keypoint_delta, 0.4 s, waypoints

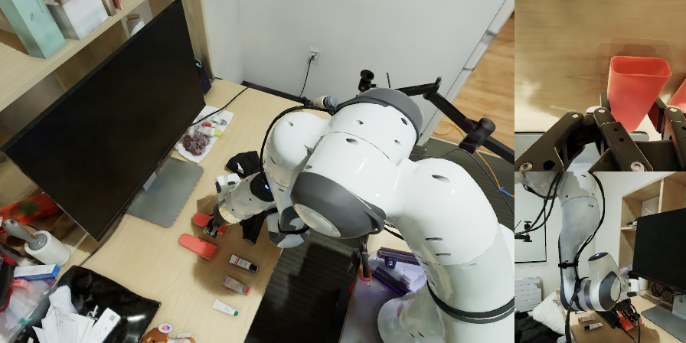R -145 893 437, -48 86 17, -33 0 -94, 39. Camera 921, 0 82 57, 100 0 0

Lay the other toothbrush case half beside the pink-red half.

R502510497486499468509500532
